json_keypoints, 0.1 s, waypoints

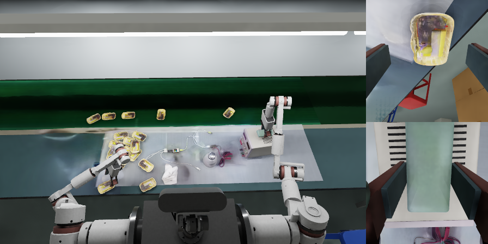R 569 -491 203, 2 -21 -98, -100 -9 0, 44. L 346 432 74, -19 36 -91, -88 -48 -1, 72. Camera -82 35 1338, 54 -3 -84, -3 -100 2
{"right": {"points": [566.9, -465.4, 319.9, 601.1, -487.7, 202.6, 537.4, -493.5, 202.6]}, "left": {"points": [368.3, 388.5, 183.5, 305.0, 409.6, 73.6, 386.0, 454.2, 74.4]}}

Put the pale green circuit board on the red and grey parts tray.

{"right": {"points": [566.8, -462.6, 319.9, 594.4, -485.4, 202.6, 544.5, -490.2, 202.5]}, "left": {"points": [368.0, 388.5, 183.4, 305.0, 408.6, 73.1, 386.0, 453.6, 73.9]}}
